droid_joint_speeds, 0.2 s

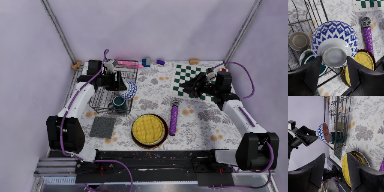R joints 0 74 52 -5 -44 54, 340 -164 240, 64 70 -32, 1 -42 -91, 46. L joints -6 87 75 -35 34 -5, 365 171 208, 51 -61 -61, -41 -79 45, 50. Camera -185 50 917, 57 0 -82, -1 -100 0

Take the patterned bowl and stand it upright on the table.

[0.04, 0.63, 0.55, 0.16, -0.62, 0.34, 0.50, -0.13, -0.15, -0.69, 1.22, 0.30, -0.75, 0.89]
